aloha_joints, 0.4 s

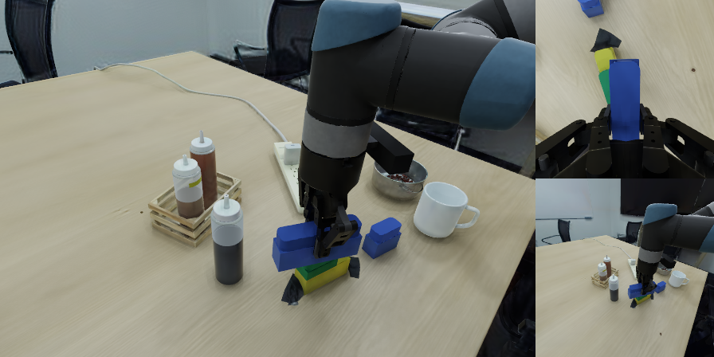R joints -153 -72 111 -130 -90 137, 416 367 131, 0 0 -100, -94 34 0, 29. Camera 194 640 473, 64 -51 -58, -60 -80 4
[-2.664, -1.248, 1.939, -2.262, -1.567, 2.399, 0.34]

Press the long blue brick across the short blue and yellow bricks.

[-2.855, -1.367, 2.105, -2.308, -1.572, 1.990, 0.00]
